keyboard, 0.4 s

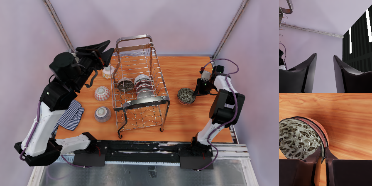R 352 888 512, -34 88 34, 94 34 6, 4. L -126 411 448, 35 1 94, -22 -97 9, 34. Camera 961, -2 86 51, 100 2 0

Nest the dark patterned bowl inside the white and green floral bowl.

R> r1 x4 L> x1
